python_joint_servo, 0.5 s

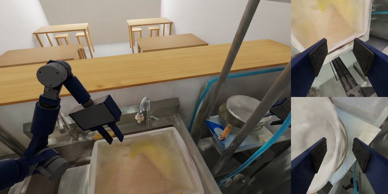R joints -71 38 100 -75 53 76 30, 629 -647 437, 52 -4 -85, -64 -67 -37, 47. L joints -129 -98 120 -110 -54 130 -67, 416 134 565, -17 -41 -90, -4 -91 42, 43. Torso joints 646. Base. Camera 114 -2 1032, 76 4 -65, 3 -100 -2
right.servo_j([-1.232, 0.660, 1.739, -1.315, 0.923, 1.330, 0.532])
right.gripper.move(0.047)
left.servo_j([-2.258, -1.713, 2.089, -1.921, -0.946, 2.266, -1.170])
left.gripper.move(0.043)
torso.move(0.646)
base.move(0.000, 0.000, 0.000)

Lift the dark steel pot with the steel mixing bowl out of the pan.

right.servo_j([-1.169, 0.736, 1.692, -1.170, 0.871, 1.234, 0.454])
right.gripper.move(0.002)
